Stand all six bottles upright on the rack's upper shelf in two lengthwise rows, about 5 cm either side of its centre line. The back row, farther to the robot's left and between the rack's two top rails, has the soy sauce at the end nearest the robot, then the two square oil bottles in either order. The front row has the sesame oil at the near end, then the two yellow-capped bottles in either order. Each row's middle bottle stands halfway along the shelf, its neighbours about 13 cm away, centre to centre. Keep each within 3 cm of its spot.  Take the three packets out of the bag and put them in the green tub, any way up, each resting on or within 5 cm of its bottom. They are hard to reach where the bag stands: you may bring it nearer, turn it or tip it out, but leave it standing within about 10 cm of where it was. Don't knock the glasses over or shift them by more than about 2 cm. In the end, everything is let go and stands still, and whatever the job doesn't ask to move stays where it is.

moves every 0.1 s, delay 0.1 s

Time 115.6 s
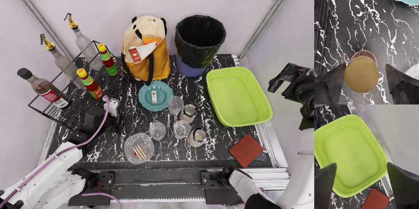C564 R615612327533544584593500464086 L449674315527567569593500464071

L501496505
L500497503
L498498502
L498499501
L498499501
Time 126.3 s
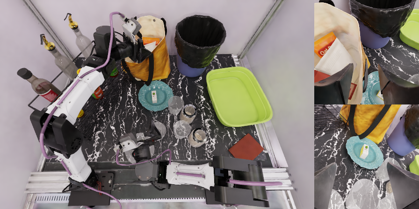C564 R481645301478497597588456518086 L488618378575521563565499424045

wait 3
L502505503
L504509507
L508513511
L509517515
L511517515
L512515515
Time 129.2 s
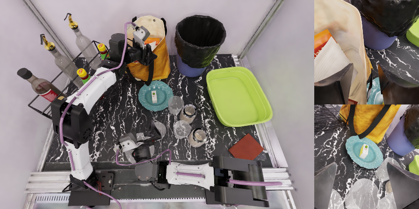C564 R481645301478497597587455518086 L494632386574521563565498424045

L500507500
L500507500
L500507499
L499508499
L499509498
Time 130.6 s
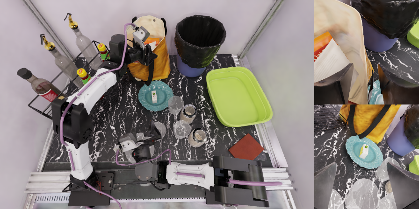C564 R481645301478497597587455518086 L495632387575518564565500424045

L499508498497500501460
L498508498498500501465
L498507498
L498508498
L498508498497500502500
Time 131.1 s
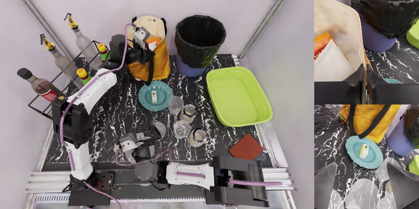C564 R481645301478497597587455518086 L495632387575518564565500424005

L498501501498500500496
L497494505499499499496
L497485508500498497496
L498477511501498496496
L497467513502498494496
L497458515504498492496
L495452514505497491496
L494447514506497491496
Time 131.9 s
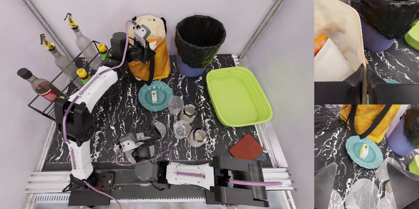C564 R481645301478497597587455518086 L496632388575521563565495424004

L493444512506497491496
L493441511506497490496
L492440509505496489496
L492439508505496489496
L492437507505496488496
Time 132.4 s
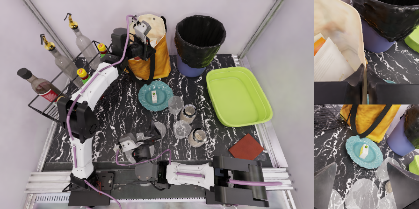C564 R481645301478497597587455518086 L496631390574523563566492425004

L492436506504496488496
L492435504504497487496
L493433503503497486496
L494434501504498486496
L495433501504498486496
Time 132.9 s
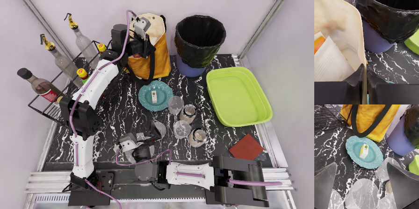C564 R481645301478497597587455518086 L496629392573525563567488427005

L496434499506499486496
L496435499507499486495
L496436498507499486495
L496436498508499487495
L496436498508499487495
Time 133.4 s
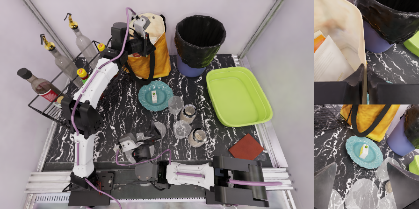C564 R481645301478497597587455518086 L496629393573527563568485428005

L496435498508499487495
L497437498509499487495
L499440498510500488495
L503447496511501491495
L505450496512502493495
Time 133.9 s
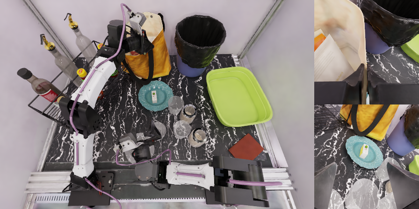C564 R481645301478497597587455518086 L494626393572525564569479431006

L505453496513502494495
L504457497513502496495
L504464497513502497495
L503468497512502498496
L502469498511501499496
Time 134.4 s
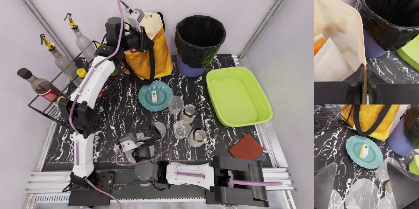C564 R481645301478497597587455518086 L494622393573521564568476431004

L500473498510501499496
L499477500510500500497
L499479500509500500497
L499480501509500500497
L499482502509500500497
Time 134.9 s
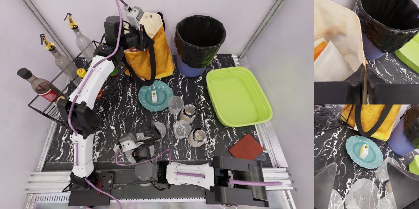C564 R481645301478497597587455518086 L494619392574519564567476430004

L499485503508500500497
L500488504508500501496
L500489504507499500496
L500489504507499500496
L499489505507499500496
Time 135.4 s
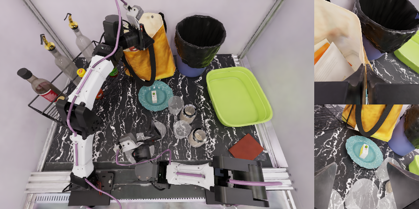C564 R481645301478497597587455518086 L494618392575519564567477429004

L499489505507499500496
L499488505507499500496
L499488505507499499496
L499488505507499499496
L499487505506499498496
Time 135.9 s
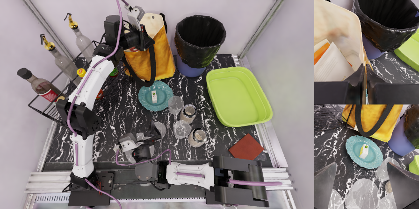C564 R481645301478497597587455518086 L495618391575520563566478429004

L500487505506499498496
L501480505507499496496
L502473505508500493496
R500501500 L504467504507499491496
L506460503506499489496
L508456500504498488496
L511455498504497487496
R501501500 L513458498505496487496
L514462498505495488496
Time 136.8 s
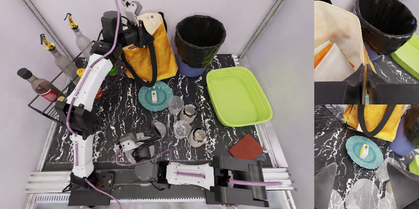C564 R481645301478497597588455518086 L495613391573519566568473432005

L514458496506494488496
L512452493507493488496
L509449491507491488496
L508446489507491489496
L509446487508491490496
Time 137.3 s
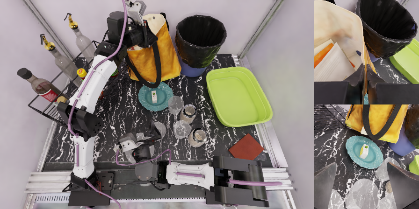C564 R481645301478497597588455518086 L498611390568520571573471439005

L510449485508492491496
L510456485506491492496
L510461487506491494496
L509465489507490495496
L507468492507489496496
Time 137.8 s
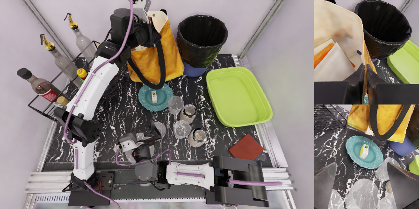C564 R481645301478497597588455518086 L503605383562521576578472444005

L504467493508488496496
L502465493510487496496
L499460490511488495496
L497457488512488495496
L495457486510491494496
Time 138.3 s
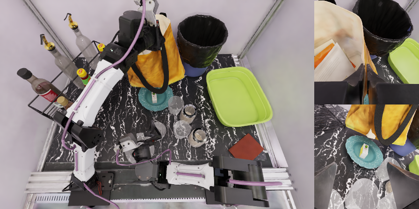C564 R482645301478497597587455518086 L506603376554524581584476452005

L495459486507494493496
L495462485504497491496
L496465484500498488495
L498464482498499485495
L500460479497500481495
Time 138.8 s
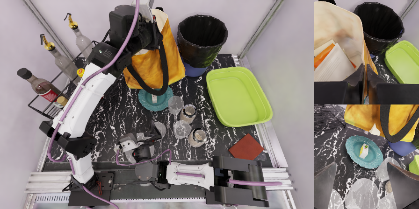C564 R482645301478497597587455518086 L503593367551523583585475454005

L503454476497499477495
L506447474498499474495
L510445475499498472495
L514446477499497471495
L515453484500495473495
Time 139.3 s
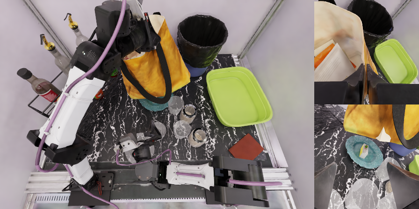C564 R482645301478497597587455518086 L501585357553524581582461459005

L514460491500494475496
L512469500500493478496
L510474506500493480496
L509478510501494482496
L507478512502495483496
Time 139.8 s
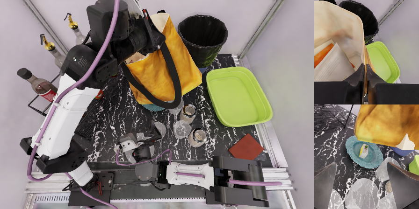C564 R482645301478497597587455518086 L504578349554520582578451461004

L507478513503496484496
L508478513503496484496
L509478512503497484497
L509478512503497484497
L510478511503498485497
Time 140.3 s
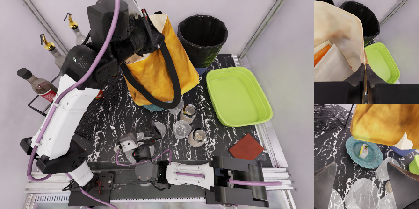C564 R482645301478497597587455518086 L503578349552521583579450464004

L510478511504498486497
L510478511505499487497
L511483513505499489497
L512488514505500491497
L512488514506500492497
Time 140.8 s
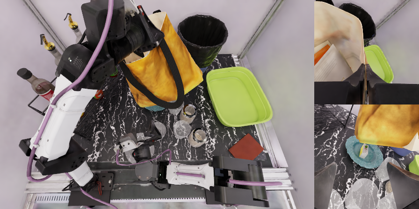C564 R482645301478497597587455518086 L503575348551519584576444466003

L511488513507500493497
L509484511508500494497
L506479508509500493497
L505475506510500493497
L504473505510500492497
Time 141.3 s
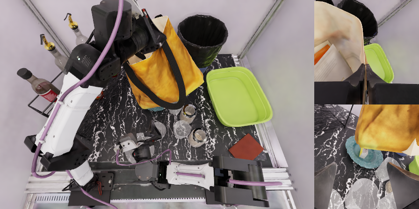C564 R482645301478497597587455518086 L505578351551522583576443469003

L504472505510500492497
R497500501 L504467503511499490497
R495501502501501500500 L504462500511498487497
R490502505 L505456495510496483497
R485503508501503500500 L506450491510495480497
R475506516501504499500 L506439483510492475497
R468507522501505499500 L506432477510491471497
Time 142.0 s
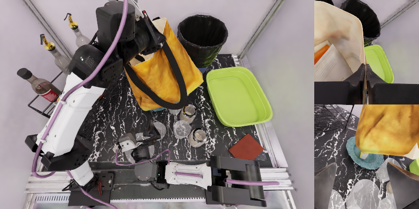C564 R480645301478496598588455518086 L505580351546523586577441475003

R465508530502506499500 L504429472510489469497
R465509536502507498500 L499426469510488469497
R467509542502507498500 L492424466510487470497
R469509545502506497500 L485423465510486471497
R472508548502505497500 L475425465510485474497
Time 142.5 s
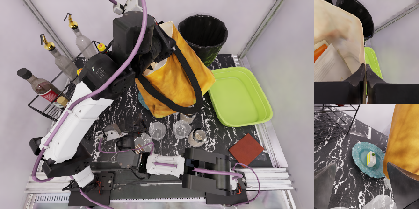C564 R467647312486494599589455510086 L512578344540521589572432484003

R473509551502504496500 L468427465510483476497
R477509553502503494500 L461431467509483478497
R480509555501502493500 L457434470509483480497
R488504550502505490500 L452435484511486482497
R493499546502507488500 L452435496513490484497
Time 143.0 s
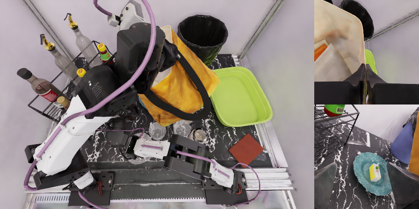C564 R460648331495492600589455501086 L510574334529520593571430493003

R504495535502507486500 L455432503515495484497
R514495527501505485500 L460430507516498484497
R527497518501503485500 L473432502516501482497
R534496513501502487500 L487431493515503478497
R542490508502501489500 L498433486514505476497
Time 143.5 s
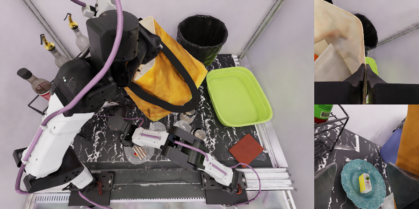C564 R464648342502490600582443493086 L499569339523518596571430496003

R548474507504502493500 L503434483513506475497
R554460508506502497500 L505442486512506476497
R557456508507503498500 L505453491510505480497
R560458507507503497500 L507460494509505481497
R560458507508503496500 L506465495508504483497
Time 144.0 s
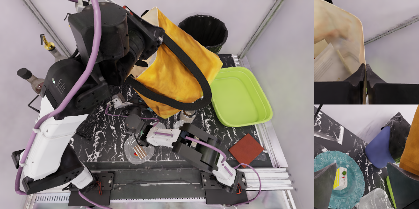C564 R482648343501491600571430493086 L502561336532510594560421488003

R561457506508503495500 L506469496508504485497
R562454505509503495500 L508474497507504486497
R558457504508502495500 L509479497507505488497
R554457503509501494500 L509482495506506489497
R543461503508500495500 L508485494506507492497
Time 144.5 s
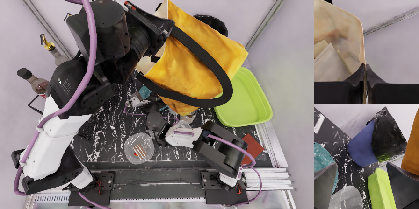C564 R502644344499490600561421493085 L508556335540501592544412482003

R535466503507499494500 L508488493505507494497
R526469503507500496500 L506490493504505496497
R521472503507500497500 L504492494504504497497
R515472504507501500500 L501494495503502498497
R513473504507502502500 L499495496503501498497
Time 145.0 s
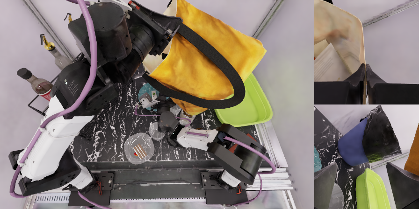C564 R511643344495491599552415495085 L512554333547496588537410477003

R512470504507503504500 L496493497503500498497
R512470504507503505500 L494491497503500498497
R512469504508503505500 L494490497503499498497
R513469503508503506500 L493489498503499498497
R512471503508504506500 L493490498503499498497
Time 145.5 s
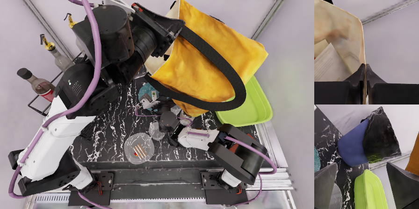C564 R511643344493491599550413496085 L513554333548496587536410476003

R509475502507503506500 L494493499
R505482501505502505500 L497498501
R502490501503502503500 L500502504
R501495501 L502505506
R500498501 L502506506500499503497
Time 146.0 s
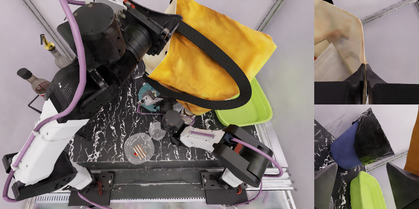C564 R514636345496485599553416490085 L511550331548492587532409474003

R499498501 L502506506500499503497
R499498501 L502506506500499503497
R498499501 L502506506500499503497
R497499501 L502506506500498503497
R496500500 L502507506500498503497
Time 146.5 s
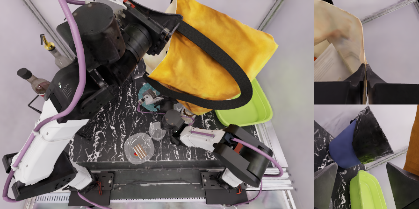C564 R515636345498485599554417488085 L511550330549492587532409474003

R496501500 L502506505500498503497
R497502500 L502507505500498503497
R497502500 L502507505499499503497
R497503500 L501507505499499503497
R502501500500499498500 L503507504500499501497
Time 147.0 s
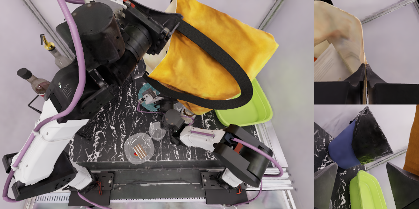C564 R515635345498484599554417488085 L511550331549491587532409473004

R508499500501499497500 L504507503500500500497
R519496501502500495500 L508507502500501498497
R529494501504501493500 L510508501500502496497
R541490499505502491500 L514509499500504494497
R549484496507502490500 L516509496501506492497
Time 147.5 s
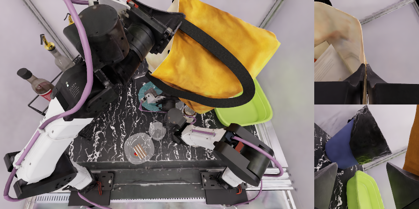C564 R518636347498484599551415487084 L513551332549489587531409471004

R554474494509501491500 L517506492501508490496
R556464493513501492500 L518503488501510488496
R555460492514500492500 L520502487500512488496
R554460491515499491500 L523505487498513489496
R553465488514498490500 L526511490497514490495
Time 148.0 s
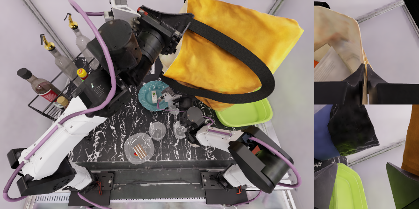C564 R538634348501481598538409482084 L518552334550479584518407467005

R552468485513498489500 L529517493496514490495
R552472482512498490500 L534523496495515490495
R551473480512498491500 L537526500494516490495
R548476478511497492500 L539529501493516490495
R546479476510497492500 L540531503493516491495
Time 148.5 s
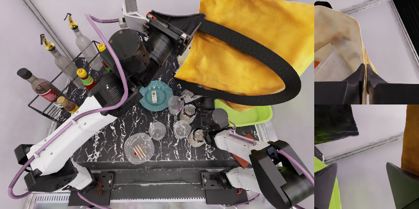C564 R560628347499474597519405475084 L525552333555471578501407464005

R539485476508496493500 L537531502492515492495
R534488477506495494500 L535528502492515492495
R525491480505495495500 L530524501493513493495
R519493482504494497500 L526519500494512493495
R511494485504494499500 L520514498494511493495
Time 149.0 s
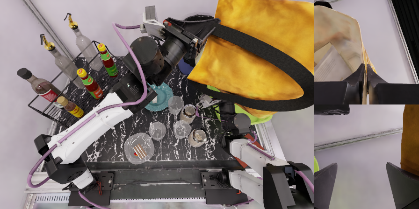C564 R577627342497475597505403475084 L535556334562465571486407467005

R506495487504494500500 L516510497495509494495
R501493488505495502500 L512507496495508495495
R498492490506496503500 L510506495495507496495
R497492491506496503500 L509506495495506497495
R497492491506497504500 L508505495496506497495
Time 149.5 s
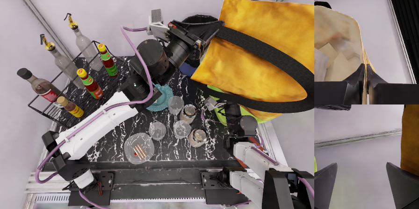C564 R581628340494477597502403477084 L537557335563464569482407468005

R497492491506497504500 L508505495496506497495
R498492491506498504500 L509506495495506497495
R498491491506498503500 L508505495496506498495
R499489493506498503500 L507504495497505498496
R499487495506499502500 L505503495498504499496
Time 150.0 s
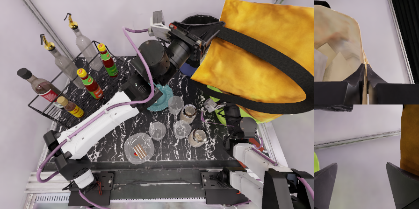C564 R580629339493477597504403477084 L538558335563464569479407470005

R500487497505499502500 L504503496498503499496
R501489498504500502500 L504505498
R501492499503500502500 L503507501
R501493499 L502509503498500503496
R501494499 L502509504498499503496
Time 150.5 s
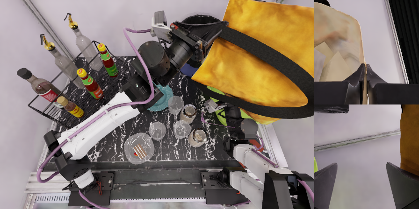C564 R580628338492474596506403474084 L539556333565462566475408471004

R501494499 L502509504498499503496
R501494499 L502509504498499503496
R501494499 L502509504498499503496
R501494500 L502509504499499503496
R501494500 L502509504499499503496
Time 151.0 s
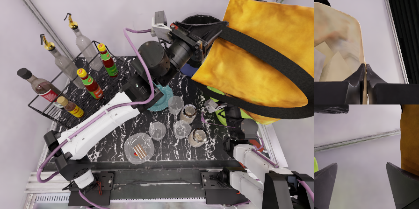C564 R580628338492474596507404474084 L539556333565462566474408472004

R501494500 L502509504498499503496
R501494500 L502508503499499503496
R501494500 L502508503499499503496
R501494500 L502508503499499503496
R501494499 L502508503499499503496
R500494500 L502507503499499503497
R500494499 L501507503
R500493499503500499500 L501506502
R500492499503500499500 L501505502
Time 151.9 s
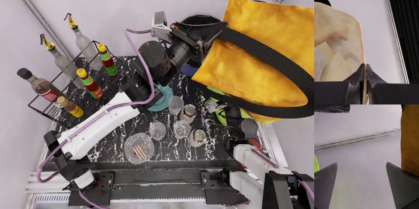C564 R580628338493475596507403475084 L539557333565463567475407472004

R499492499503500499500 L501505501
R499491499504500499500 L501504501
R499491499504500499500 L501504501
R499490498504500499500 L501503500
R499490498504500499500 L501503500
